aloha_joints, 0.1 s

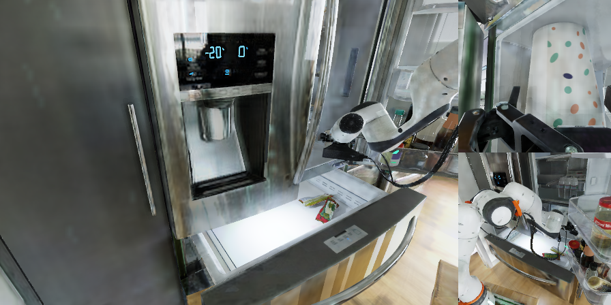R joints -45 32 10 -101 -109 154 122, 622 -490 327, 39 -75 -53, 89 45 1, 88. Camera 268 547 747, 65 -63 -43, -70 -71 -2
[-0.780, 0.564, 0.170, -1.754, -1.896, 2.688, 2.127, 1.00]

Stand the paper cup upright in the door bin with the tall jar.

[-0.792, 0.598, 0.166, -1.707, -1.871, 2.725, 2.062, 1.00]
